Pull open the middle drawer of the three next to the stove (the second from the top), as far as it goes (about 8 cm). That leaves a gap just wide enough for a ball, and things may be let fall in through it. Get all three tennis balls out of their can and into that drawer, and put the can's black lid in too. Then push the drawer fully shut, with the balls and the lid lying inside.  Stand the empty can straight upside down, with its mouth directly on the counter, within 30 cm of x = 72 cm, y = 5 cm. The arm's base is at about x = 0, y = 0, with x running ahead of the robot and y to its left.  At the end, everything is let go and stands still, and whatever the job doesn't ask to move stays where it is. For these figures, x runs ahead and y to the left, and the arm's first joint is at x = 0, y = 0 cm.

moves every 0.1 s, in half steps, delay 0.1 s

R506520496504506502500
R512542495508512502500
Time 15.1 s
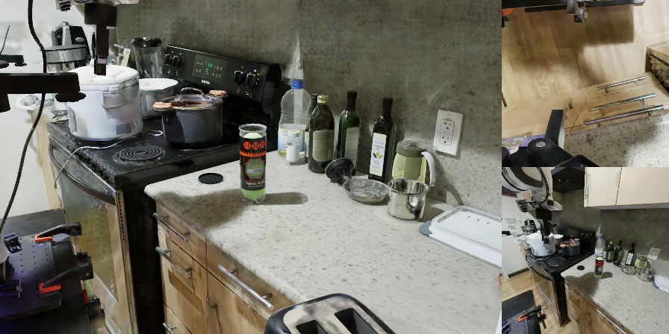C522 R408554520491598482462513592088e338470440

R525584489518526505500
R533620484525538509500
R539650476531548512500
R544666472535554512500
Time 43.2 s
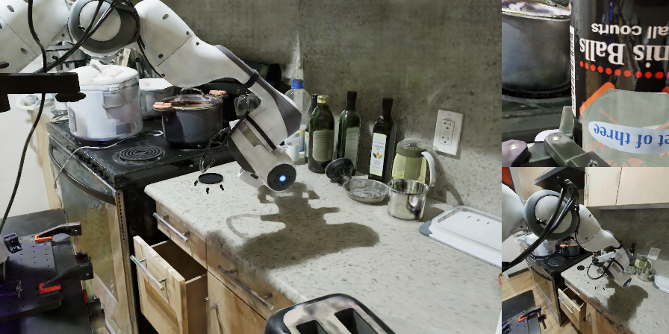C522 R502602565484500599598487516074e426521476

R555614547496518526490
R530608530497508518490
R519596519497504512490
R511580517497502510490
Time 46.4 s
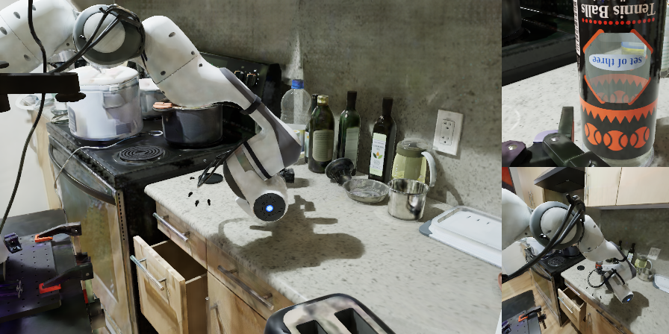C522 R509622550504514599600505496073e427522475

R279496553429528508477e333302542
R282500569432526506483
R301508585438524506483
R326518592442522507492
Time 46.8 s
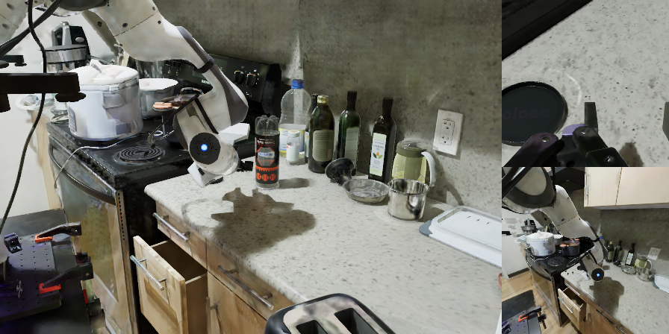C522 R484626562517550585597505478047e408501485

R365530588454518505487
R397542586462516506494
R444550565476510503493
R479560551486506501500
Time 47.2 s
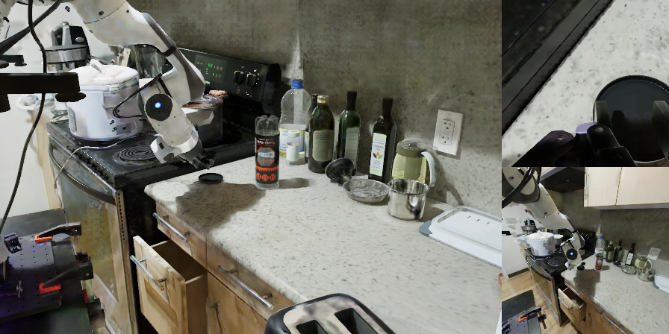C522 R459632579522572566595501467033e394498496

R504558528494504500500
R513550513
R514534503
R512518501
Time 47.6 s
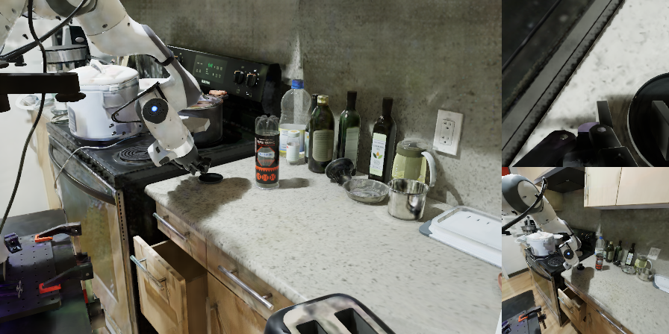C522 R459640582522574564594502465032e393504502

R508504500500498494500
R504504496500496494500
R502504496498494494500
R500504494498494494500
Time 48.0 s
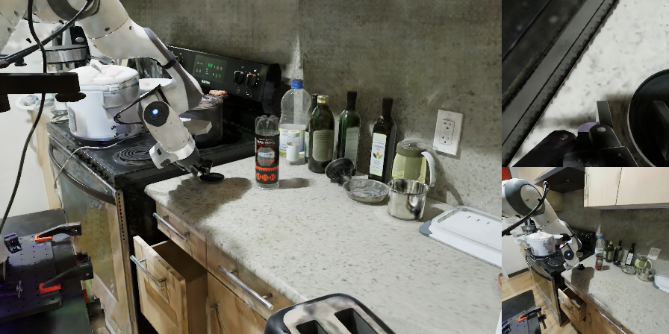C522 R460641583523573564593503463032e394506503

R500504494498494494500
R500504494498494494500
R500504494498494496500
R500504494
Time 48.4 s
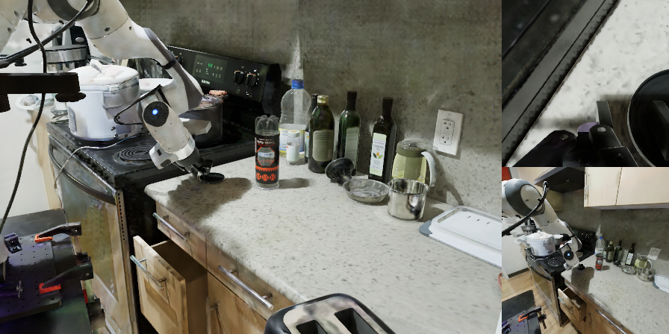C522 R460641583524573564593501465032e394506503

R500502494
R500502496
R500502496
R500502498500500502468
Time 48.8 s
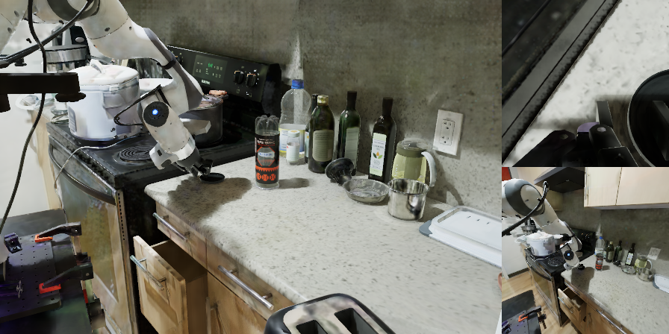C522 R460641583524573564594500466032e394506503

R500502500500502502468
R498502502500502502471
R492502504502500502480
R490502505502500502490
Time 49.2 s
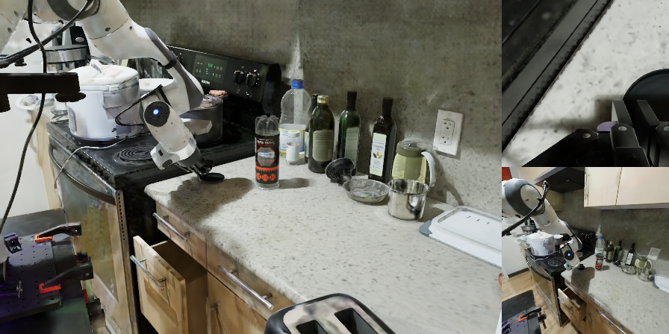C522 R461641583524573564594499465007e394506503

R492502504
R488480499
R486456497
R469418474500502504497
R455378453498504506497
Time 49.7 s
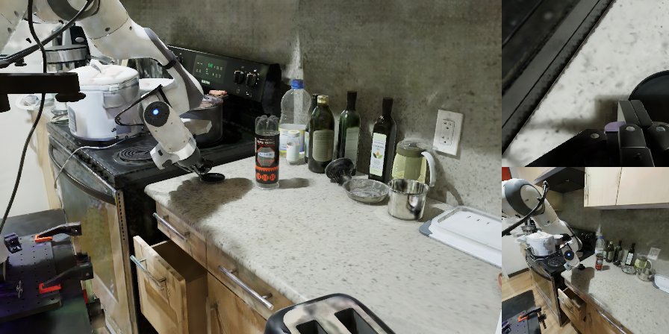C522 R461641582524573563594499465003e394505502

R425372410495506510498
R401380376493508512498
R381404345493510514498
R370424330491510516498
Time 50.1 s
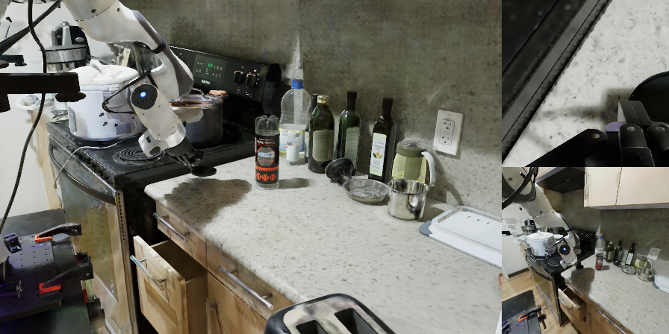C522 R452630570524578558592500462000e388492493

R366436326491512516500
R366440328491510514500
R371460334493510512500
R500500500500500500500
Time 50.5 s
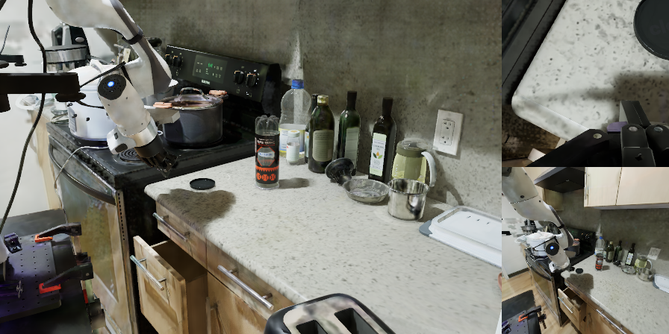C522 R434627545521584551589505455000e382482483

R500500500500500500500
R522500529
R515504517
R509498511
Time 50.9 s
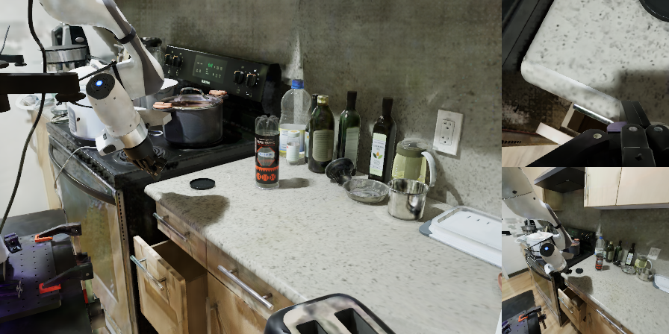C522 R433628544521584550589505455000e380480480

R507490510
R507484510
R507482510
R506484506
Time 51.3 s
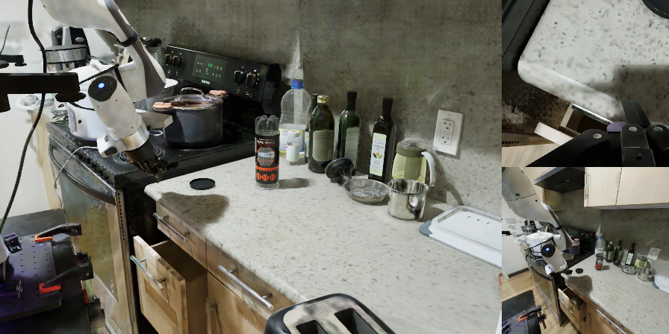C522 R434629545521584550589505455000e381481482

R504486502
R502488500
R500490498
R498492498
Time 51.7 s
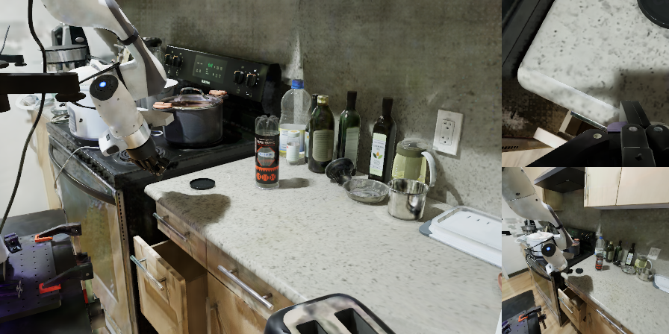C522 R435628546521584551589505455000e381481481

R496496496
R494498496
R494500494
R494502494
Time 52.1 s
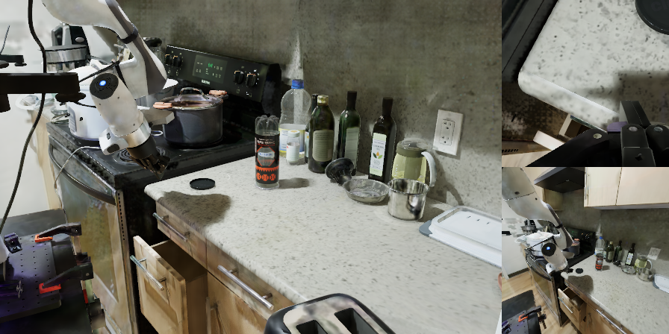C522 R435627546521583551589505455000e381480481

R496502496
R496500498
hold
hold
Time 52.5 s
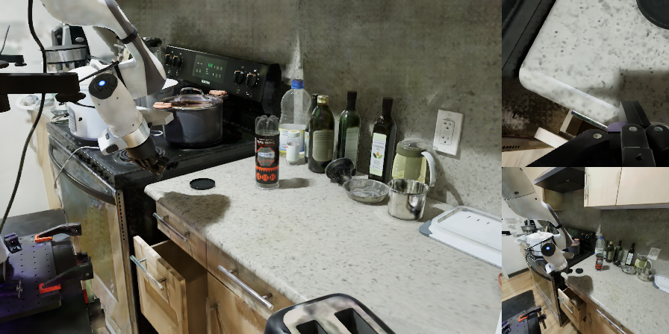C522 R434627545521584551589505455000e381480481

hold
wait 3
R511502517502498498514
R522504531504496496505
R546506567511492491513
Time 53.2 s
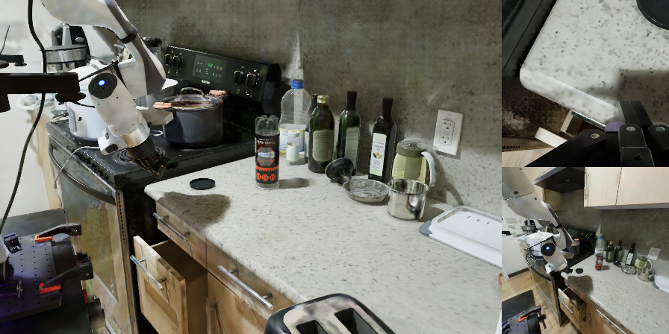C522 R434627546521584551589505455007e381480481

R568510598515488487500
R587524623517482485520
R600538634517480481511
R597566618515482483515
